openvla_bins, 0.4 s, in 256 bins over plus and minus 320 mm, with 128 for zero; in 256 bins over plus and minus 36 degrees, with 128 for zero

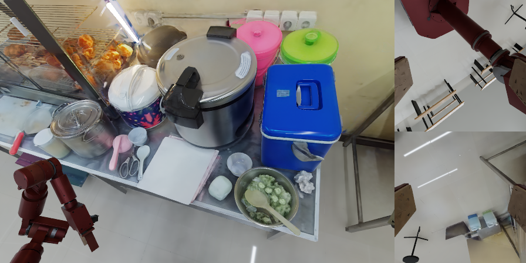R 397 204 369, 37 52 77, 63 -75 21, 74. L -359 373 680, 35 93 12, 67 -16 -72, 74. Base. Head 0 35. Camera 841, -15 -52 -84

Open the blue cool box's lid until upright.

71 104 154 121 71 104 255 128 128 128 128 128 128 255 128 128 128 128 128
